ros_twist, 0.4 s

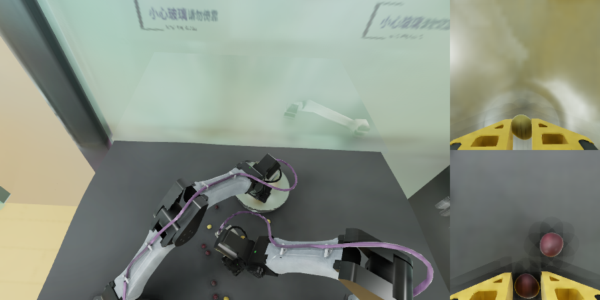R 169 9 13, 30 26 -92, 65 -76 0, 14. L 404 -88 34, 36 -25 -90, -58 -82 0, 8. Camera -74 36 826, 65 2 -76, 5 -100 2

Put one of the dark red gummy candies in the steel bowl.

right_twist: {linear: {x: -0.021, y: -0.134, z: 0.088}, angular: {x: -0.10, y: 0.07, z: 0.11}}
right_gripper: {position: 0.000}
left_twist: {linear: {x: -0.032, y: 0.028, z: 0.053}, angular: {x: 0.05, y: 0.08, z: 0.00}}
left_gripper: {position: 0.024}
